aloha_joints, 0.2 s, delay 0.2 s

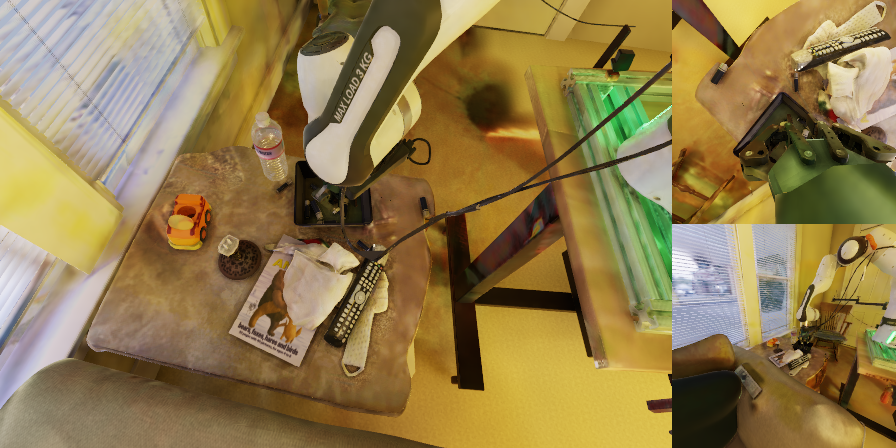R joints 12 53 -9 -115 40 155 11, 507 16 86, -12 14 -98, 68 73 2, 32. Camera 496 383 721, 4 -45 -89, -100 -9 0
[0.209, 0.923, -0.164, -1.998, 0.703, 2.702, 0.198, 0.37]

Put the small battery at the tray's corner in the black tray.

[0.192, 0.971, -0.077, -2.019, 0.819, 2.677, 0.262, 0.36]
